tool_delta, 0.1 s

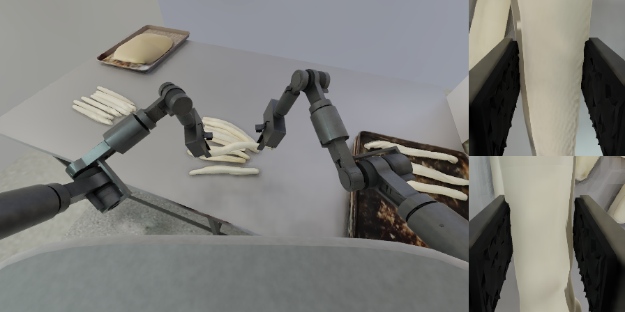R 100 653 537, -28 96 1, 6 0 100, 25. L -120 671 514, 24 97 4, 17 0 -99, 26. Base. Camera 808, -1 81 59, 100 1 0

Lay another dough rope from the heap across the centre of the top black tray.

R500500500500500500497 L500500500500500500498 B498491489
